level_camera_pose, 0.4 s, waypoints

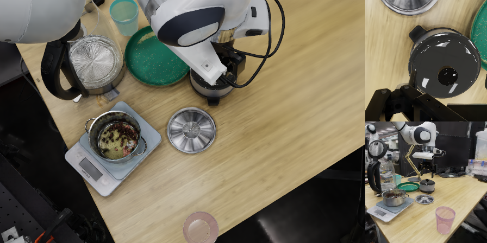R 71 747 408, 1 100 5, -71 -3 70, 88. Camera 861, 0 94 33, 100 0 0
R518687352501600505429497570088

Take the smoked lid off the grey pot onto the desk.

R520687355500600500429500571088
